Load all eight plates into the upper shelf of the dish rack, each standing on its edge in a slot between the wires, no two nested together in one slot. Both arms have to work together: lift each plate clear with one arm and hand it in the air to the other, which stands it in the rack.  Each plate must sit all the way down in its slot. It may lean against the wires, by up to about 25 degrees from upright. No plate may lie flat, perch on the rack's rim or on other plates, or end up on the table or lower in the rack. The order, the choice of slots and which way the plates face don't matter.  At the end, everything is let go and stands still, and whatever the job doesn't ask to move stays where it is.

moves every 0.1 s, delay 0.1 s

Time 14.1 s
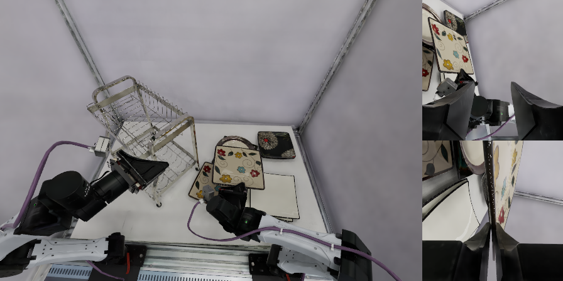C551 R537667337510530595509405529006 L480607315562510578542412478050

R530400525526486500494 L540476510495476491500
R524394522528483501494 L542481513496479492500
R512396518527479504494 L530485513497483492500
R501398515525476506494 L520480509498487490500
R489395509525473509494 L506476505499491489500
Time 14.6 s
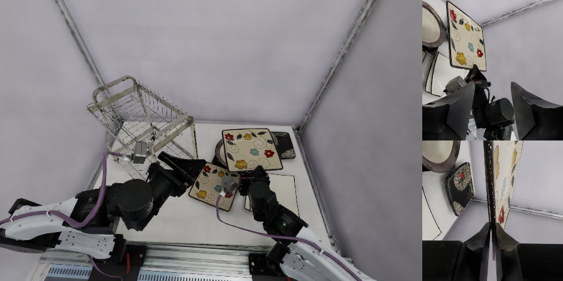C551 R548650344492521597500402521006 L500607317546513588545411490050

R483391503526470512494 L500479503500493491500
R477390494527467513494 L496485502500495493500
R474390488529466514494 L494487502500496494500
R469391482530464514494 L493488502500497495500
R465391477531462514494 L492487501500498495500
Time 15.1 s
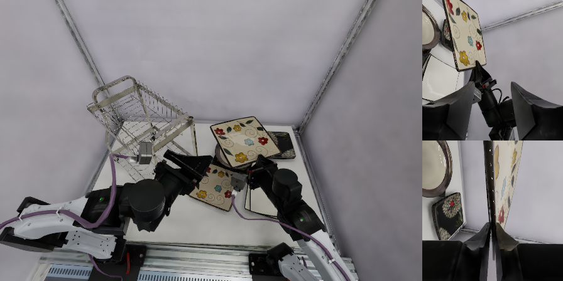C551 R544640345463518591503402521006 L502605317544512589542410491050

R465393472531463513494 L493488501500498495500
R467395469532464512494 L493488501500498495500
R472402470531470510494 L493489501500498496500
R477409472531474508494 L495492500500499497500
R484414477530481507494 L496495500
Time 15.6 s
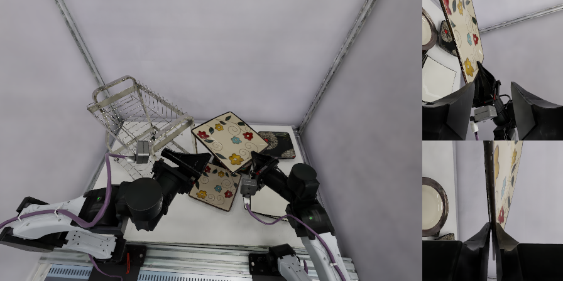C551 R534630339432508573508402519006 L501602318543510590539408492050

R489417480530486506494 L498499500
R494420484529492505494
R497424487528495505494
R499427489527498505494
R500430491526499505494
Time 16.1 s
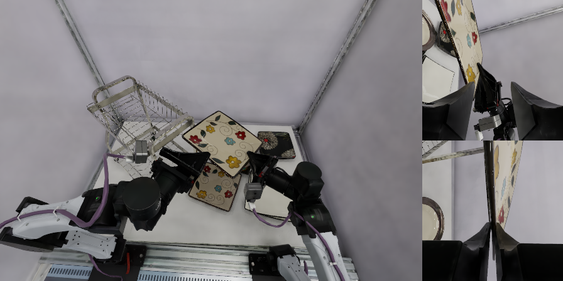C551 R531626337424503565510402517006 L501602318543510590538408492050

R502431492526500504494
R502433492525500504494
R501441493523500504494
R501455495519500503494 L501502500
R501471497514501502494 L501502500
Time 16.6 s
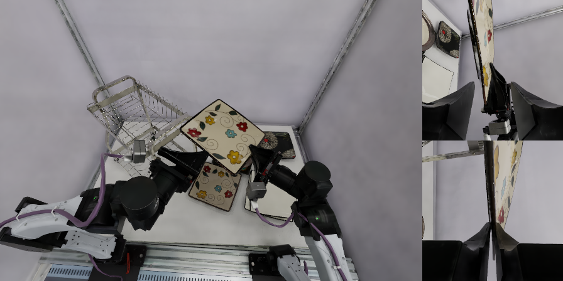C551 R531613335423492563512401502006 L500601318543510590538408492050

R502484500509502501494 L501502499
R502490501506502501494 L501502499
R503493502504502501494 L501502499
R503497502502503500494 L501502500
R503500502 L501502500
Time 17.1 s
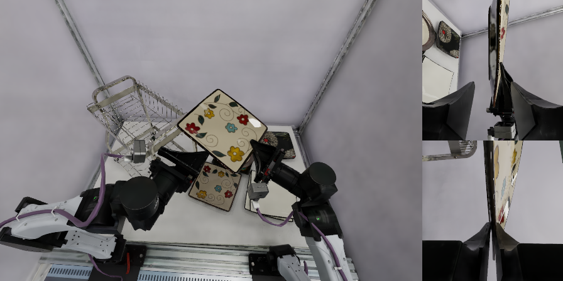C551 R531609335422486562513401494006 L500601318543510590538408492050

R502503502 L501502500
R503504503 L501502500
R502504502 L501502500
R501504501 L501502500
R500504501 L501502499
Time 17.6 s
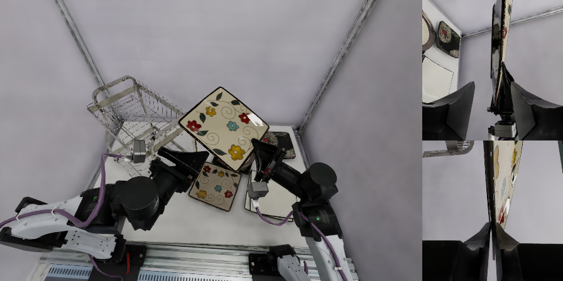C551 R532608335424486564513401493006 L500601318543510590538408492050

R500504500 L501502499
R499504500 L501502500
R499503500 L501502500
R499502500 L501502500
hold
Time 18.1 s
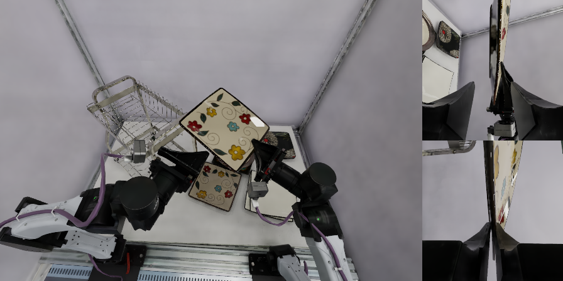C551 R532609335424487564512401495006 L500601318543510590538408492050

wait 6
L504501508500500502500
L508501516499500504500
L514502530499500503500
L519503542
L522502548
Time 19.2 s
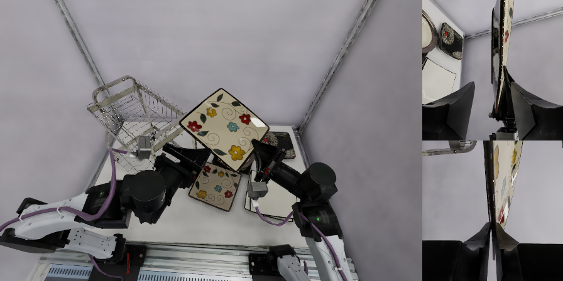C551 R532609335424487564512401495006 L503605325541513590542409495050

L524496548501503499500
L523490539502504497500
L520485530503504495500
L513484517503504496500
L508483510503503496500
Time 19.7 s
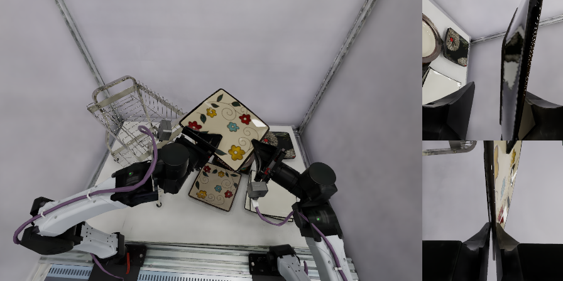C551 R532610335424487564512401495006 L510609339541516590544410496050

L504483506503502496460
L502482505503501496460
L501485505503500497461
R502496500 L498494506502498501486
R502496500 L498495506502498502487
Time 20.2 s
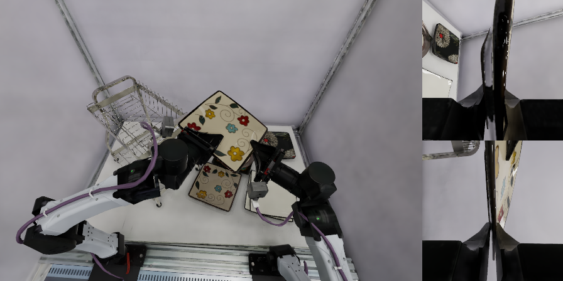C551 R531611335423488563513401498006 L512606339545513588539408494013

R502496500503501500494 L497496506502498502488
R502497500503501499494 L497497506501498502488
R501498500 L496499504501497501490
L496500504501497501490
R508500495502500499530 L495486502503497499490
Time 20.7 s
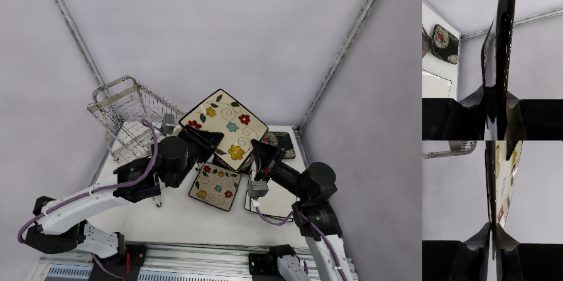C551 R531610335424487564514401496006 L512605340546513588540409492013

R516500491502500500530 L495472500506497498490
R522512482498505501526 L491468512507497498490
R523535477489508503500 L484465524508497497490
R515556482482512504500 L468462545510497498490
R511576495473516505500 L459455562512498496490
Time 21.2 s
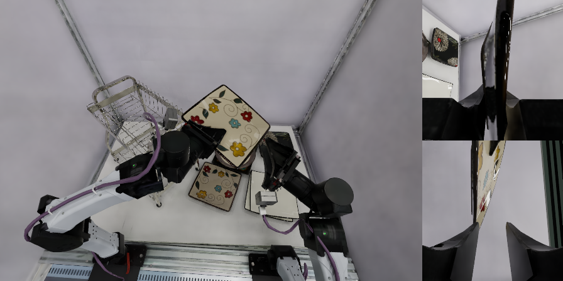C551 R539599322430472566510405470036 L510606348541515590551415491013

R509603519460519505500 L458431559517504488490
R511626540449522504500 L460406547524510481490
R514635542446526500500 L459389533530514479490
R516635535448528496500 L457380525535516480490
R515630528451528493500 L454376520540516483490
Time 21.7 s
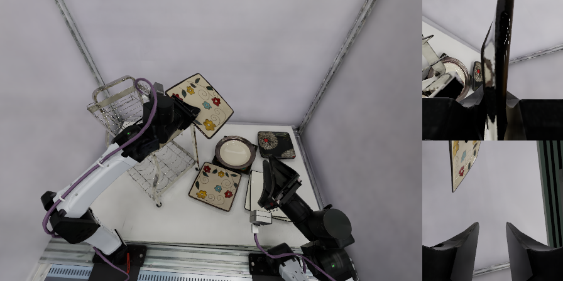C551 R539611320442473577519404481036 L488609380533521592564423495013

R515628523453528490500 L451375516543515487490
R515627516456529487500 L448376508546515492490
R515625509459529485500 L446376500548516496490
R516627501462530483500 L444378490550516501490
R518627495464532480500 L443379482551516506490
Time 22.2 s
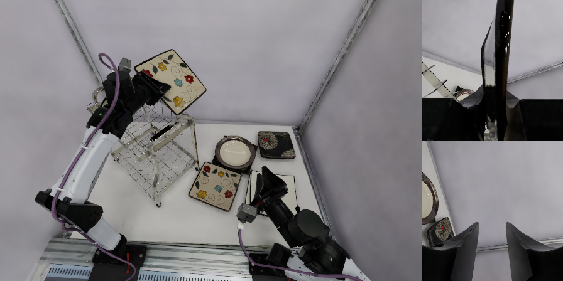C551 R540633322459496591524403506036 L458600400534510594568428483013

R521623492468534477500 L443384474552516513490
R524616489472534475500 L445388467552516518490
R530604488477534475500 L447398460550515524490
R537592486482532477500 L450407455548515529490
R541580485487531478500 L453418450544514533490
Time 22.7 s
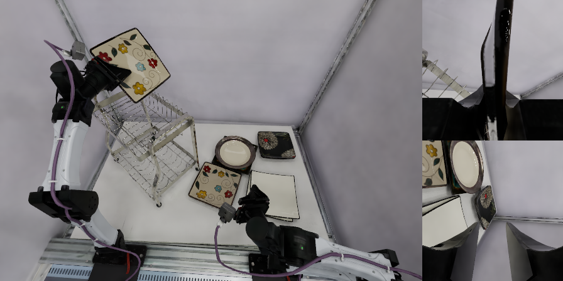C551 R537661320486526596523407529036 L422590407535495593578447468013

R544571484490529479500 L456427447541514537490
R545568484491529479500 L465436446537513537490
R547564484492529479500 L473443447533512537490
R551569482490533478500 L491450457529512531490
R555573479488536478500 L505456467525511526490
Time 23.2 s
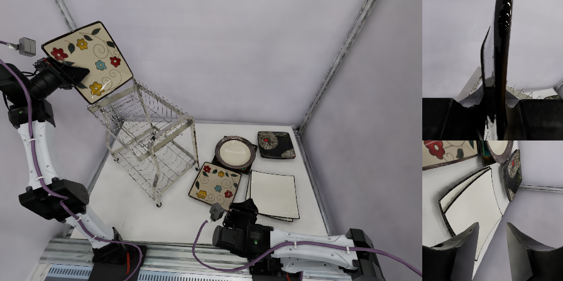C551 R538683317515539591527410534036 L391586401541488590587477457013

R563573480488536478500 L518458475522511520490
R570568481488535480500 L522460480520509516490
R569547487491526483500 L526458480518508513490
R561530493493518484500 L525455478518505511490
R553514495495510484500 L525453477518504510490
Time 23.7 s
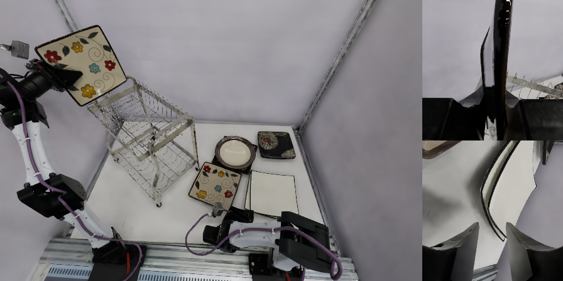C551 R546708317544547577535412533036 L389588401549488586585486450013

R549507494494506482500 L524452476518503509490
R547503490493503479500 L524453477517503509490
R547500488493503478500 L524454477516503508490
R546498485493503478500 L523456478515503508490
R547497483493503477500 L521460479514502507490
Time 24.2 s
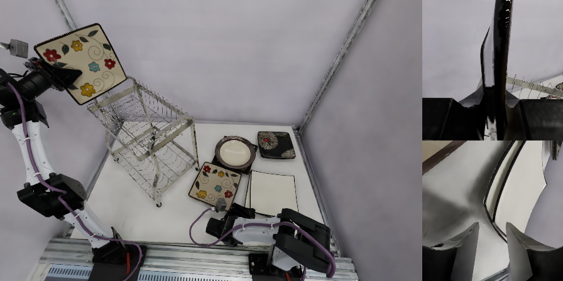C551 R547711320544548576540414531036 L390583399550484585585492448013

R548496482493503476500 L517467482512502506490
R548496481492503476500 L513476485509501505490
R549496481492503476500 L509483491507500504490
R546495482493503477500 L504492497504500502490
R539492485494503479500 L499500503
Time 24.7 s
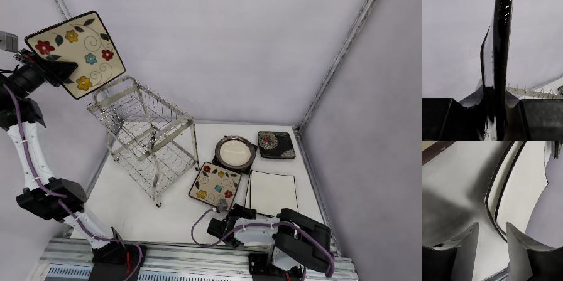C551 R551713319546547575537413532036 L395574394553478582584503446013

R532490488494502481500 L495506506
R526489490495501483500 L493509508497498497490
R524489491495500484500 L493509508497498497490
R521490492495500485500 L493509508497498497490
R518491493495500487500 L493509507497499497490
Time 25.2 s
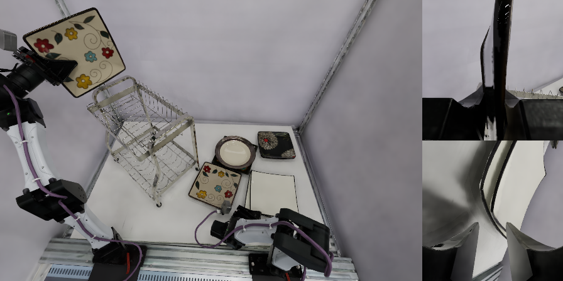C551 R556712317551545573530411533036 L395573393554478581584504446013

R514493494495500489500 L493509507497499497490
R510494495496500492500 L493508507497499498490
R507495497497500494500 L494508507497499498490
R504497498498500496500 L494508507498499498490
R501498499 L495506506
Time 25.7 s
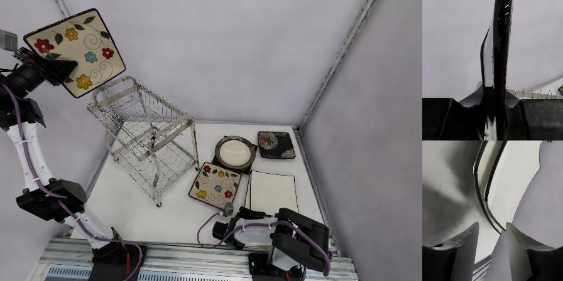C551 R559710315555543572523410536036 L395574393553478582584502446013

L495505506
R498500501 L496504505
R497501501 L497502504
R496501501 L498500502
R497501501 L499498500
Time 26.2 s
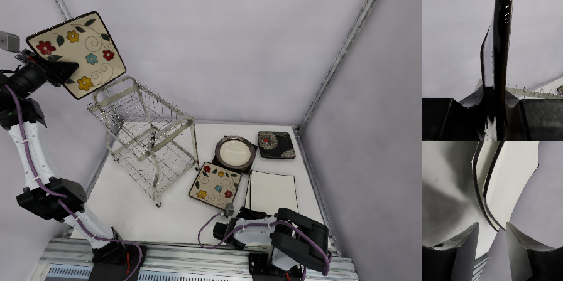C551 R560710315556542571521410537036 L394576395553479582584500446013

R497501501 L500496498
R497501501 L501496498
R497501501 L502496498
R497501501 L502497498
R497501501 L501497498
L501497498
